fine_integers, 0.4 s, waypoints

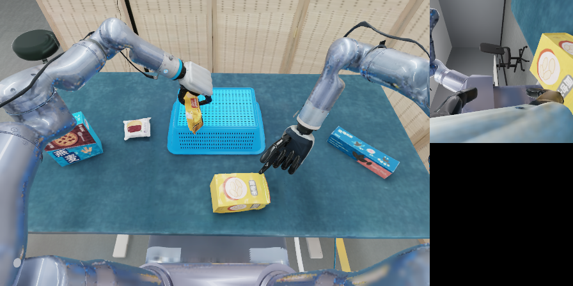R 308 -116 166, -48 87 -14, 10 -10 -99, 68, tips -7 87 128, -16 142 142, -21 81 86, -34 82 69, -52 82 66. L 529 93 164, 0 30 -95, 24 -93 -29, 35, tips -7 93 118, 9 124 144, 16 75 90, 28 82 72, 46 81 66. Camera -4 -2 704, 58 2 -82, 4 -100 0
30845,-11559,16611,-16586,-4580,3512,6763,-689,8698,12766,-1632,14226,14223,-2136,8059,8571,-3362,8245,6857,-5184,8189,6617,52945,9346,16417,-28201,-3457,-589,3519,-693,9323,11846,881,12436,14360,1599,7518,9006,2806,8236,7213,4553,8063,6643

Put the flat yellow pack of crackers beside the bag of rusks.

30846,-11536,16628,-16591,-4591,3519,7530,-686,8717,12748,-1637,14188,14224,-2136,8059,8570,-3362,8245,6857,-5183,8189,6616,53045,9509,17422,-28197,-3443,-580,0,-693,9322,11847,881,12436,14360,1599,7518,9006,2806,8236,7213,4553,8063,6643
